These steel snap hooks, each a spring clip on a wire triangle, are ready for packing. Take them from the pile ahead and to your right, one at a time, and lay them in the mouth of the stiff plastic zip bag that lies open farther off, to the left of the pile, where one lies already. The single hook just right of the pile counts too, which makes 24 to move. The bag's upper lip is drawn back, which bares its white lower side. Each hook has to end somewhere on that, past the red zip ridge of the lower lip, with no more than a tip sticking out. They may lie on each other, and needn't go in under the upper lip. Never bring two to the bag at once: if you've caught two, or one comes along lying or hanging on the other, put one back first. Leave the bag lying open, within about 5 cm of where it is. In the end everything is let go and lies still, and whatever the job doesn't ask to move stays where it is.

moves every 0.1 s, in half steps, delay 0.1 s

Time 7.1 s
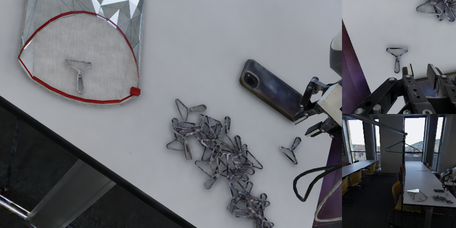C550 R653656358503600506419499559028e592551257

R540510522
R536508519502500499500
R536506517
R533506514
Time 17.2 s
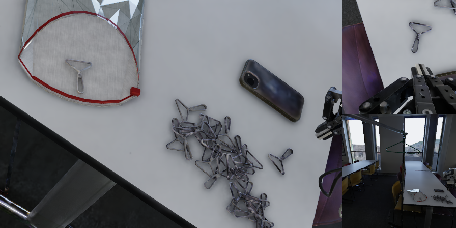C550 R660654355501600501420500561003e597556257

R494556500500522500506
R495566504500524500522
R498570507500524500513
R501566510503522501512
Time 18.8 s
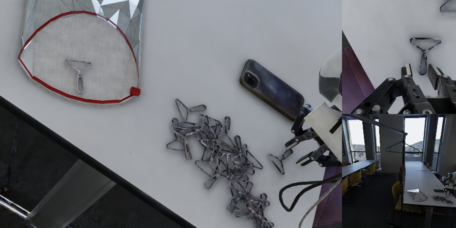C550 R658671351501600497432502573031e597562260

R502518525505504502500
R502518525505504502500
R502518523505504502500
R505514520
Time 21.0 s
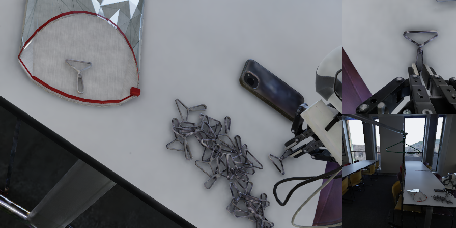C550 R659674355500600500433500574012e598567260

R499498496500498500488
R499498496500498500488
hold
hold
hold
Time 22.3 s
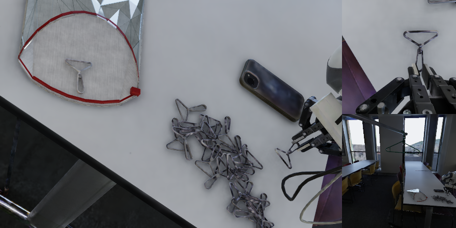C550 R658667356499600501433499574012e597562260

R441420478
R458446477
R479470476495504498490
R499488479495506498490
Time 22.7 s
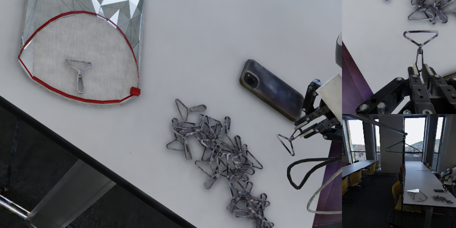C550 R649655356498600502431497572012e592551257

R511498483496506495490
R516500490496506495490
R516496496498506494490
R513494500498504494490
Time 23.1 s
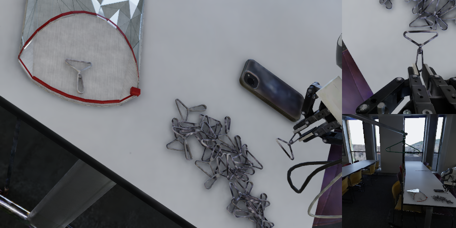C550 R648655353497600500431498572012e591548256

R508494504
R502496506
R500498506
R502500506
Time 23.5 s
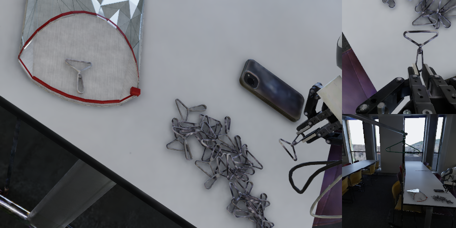C550 R649654353500600500432500574012e591548257

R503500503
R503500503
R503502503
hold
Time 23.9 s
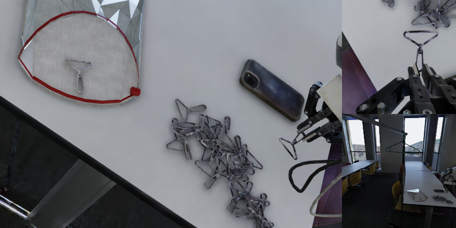C550 R649654353500600500432500574012e591548257

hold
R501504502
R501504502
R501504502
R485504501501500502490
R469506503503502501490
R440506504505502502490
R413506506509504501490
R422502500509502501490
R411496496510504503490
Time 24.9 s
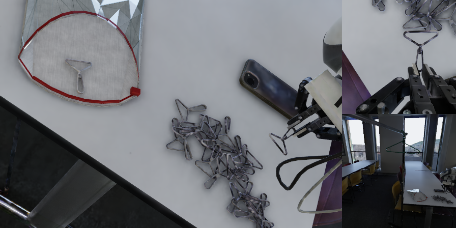C550 R644656355501600501433500574012e588547257

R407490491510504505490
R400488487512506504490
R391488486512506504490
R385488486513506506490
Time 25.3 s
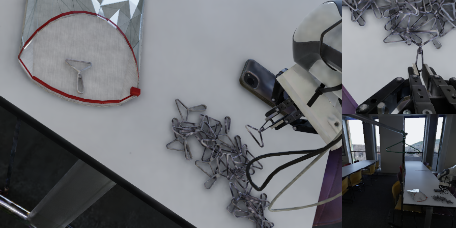C550 R632657357501600504433498574012e583543256

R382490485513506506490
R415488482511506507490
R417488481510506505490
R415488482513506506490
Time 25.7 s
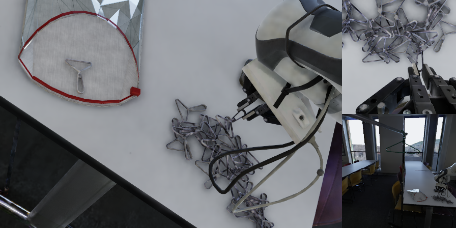C550 R618657358501600508434495575012e577539255

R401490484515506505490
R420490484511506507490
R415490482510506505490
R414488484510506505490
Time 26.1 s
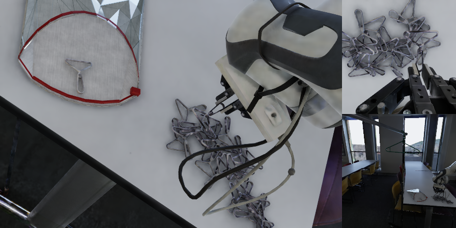C550 R608657358501599512434492575012e573536253

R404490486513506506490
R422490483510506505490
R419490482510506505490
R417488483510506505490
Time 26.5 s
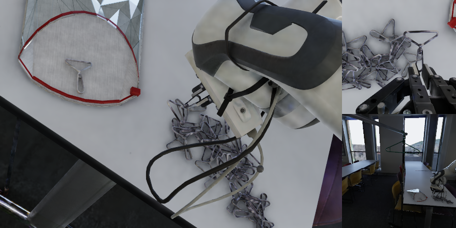C550 R595657359501599516435488575012e568534252

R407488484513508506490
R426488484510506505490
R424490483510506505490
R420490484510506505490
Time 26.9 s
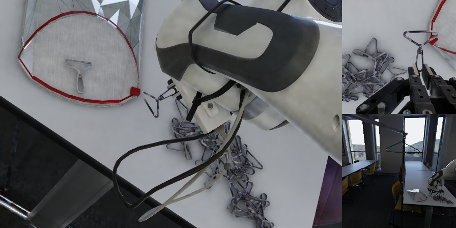C550 R585658360500598519436485575012e564532251

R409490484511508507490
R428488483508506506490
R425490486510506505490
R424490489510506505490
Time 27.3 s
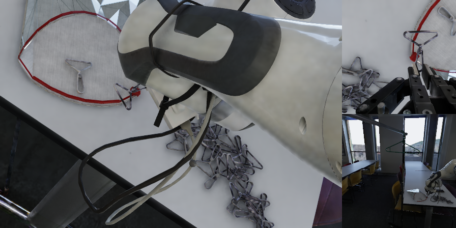C550 R572658361500597523437482576012e559532250

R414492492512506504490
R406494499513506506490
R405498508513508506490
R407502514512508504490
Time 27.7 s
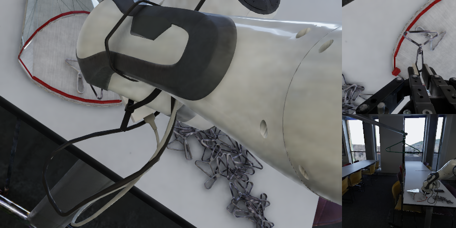C550 R559658362499596527438478575012e554532250

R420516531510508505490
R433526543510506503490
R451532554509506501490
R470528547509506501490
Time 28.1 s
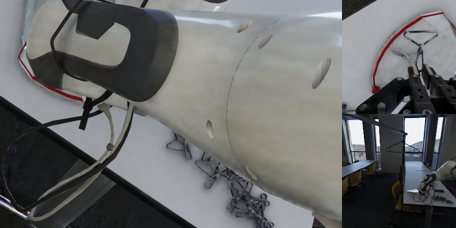C550 R545659365498595531440474575012e549534250

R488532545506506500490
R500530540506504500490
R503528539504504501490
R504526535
